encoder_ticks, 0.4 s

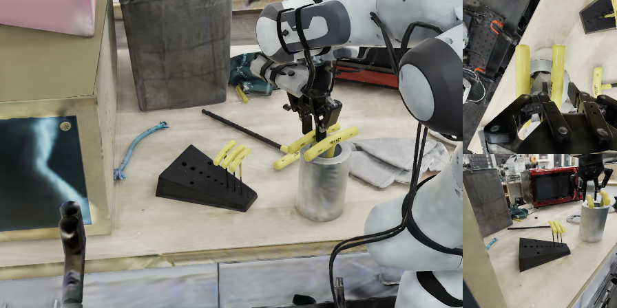R joints -5 -22 22 -141 5 115 73, 380 117 183, -8 -9 -99, 87 48 -12, 36. Camera -706 421 996, 78 -10 -61, -13 -99 0
1994,1799,2303,439,2105,3353,2877,36

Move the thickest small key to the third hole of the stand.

1998,1778,2296,507,2102,3267,2858,36
